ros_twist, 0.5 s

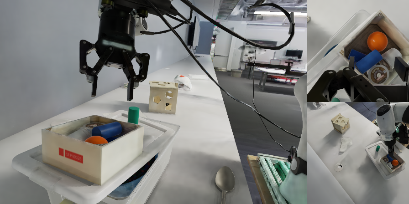R 524 277 238, -16 44 -88, 81 56 13, 67. Camera 354 611 341, 24 -93 -29, -96 -27 7

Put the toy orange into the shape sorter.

twist: {linear: {x: 0.000, y: 0.040, z: -0.027}, angular: {x: -0.09, y: -0.07, z: 0.10}}
gripper: {position: 0.067}
